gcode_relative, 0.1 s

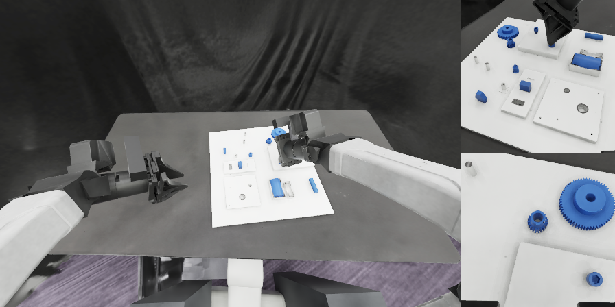R 444 -143 39, 57 14 -81, 24 -97 0, 13. L 344 182 130, 37 -82 -43, -91 -41 0, 35. Camera 157 37 547, 54 1 -84, -4 -100 -4

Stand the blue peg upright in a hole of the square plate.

T1 G91 G1 X-1.1 Y1.7 Z15.3 A0.3 B-1.7 C0.3 S0.0
T2 G91 G1 X0.0 Y0.0 Z0.0 A0.0 B0.0 C0.0 S35.0
